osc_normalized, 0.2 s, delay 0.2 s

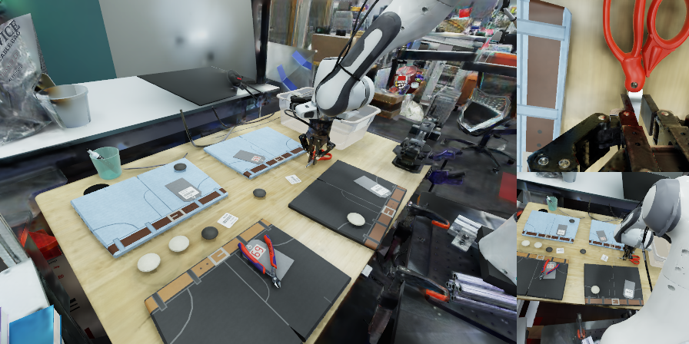R 541 -170 20, -1 0 -100, -100 8 1, 15. Camera 308 608 481, 42 -71 -56, -83 -55 7

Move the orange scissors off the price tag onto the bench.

[0.000, 0.000, 0.000, 0.000, 0.000, 0.000, 1.00]
